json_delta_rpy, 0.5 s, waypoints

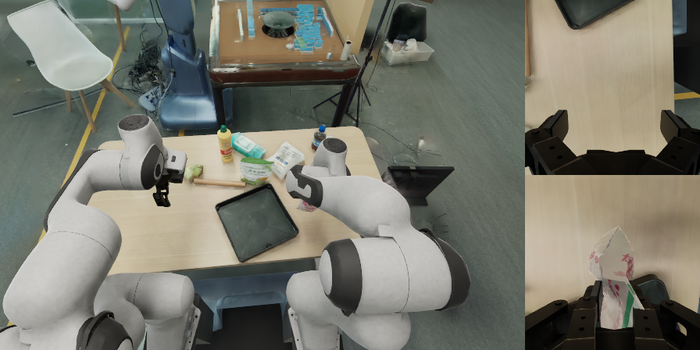R 373 -255 177, 2 4 -100, -100 -5 -3, 21. L 326 244 305, 0 0 -100, -100 3 0, 85. Camera -145 -38 1111, 56 -3 -83, -2 -100 2

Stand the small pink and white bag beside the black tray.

{"right": {"position": {"x": 5.2, "y": -15.4, "z": -61.3}, "rotation": {"roll": -2.3, "pitch": 1.5, "yaw": 1.0}, "grip": 0.00}}
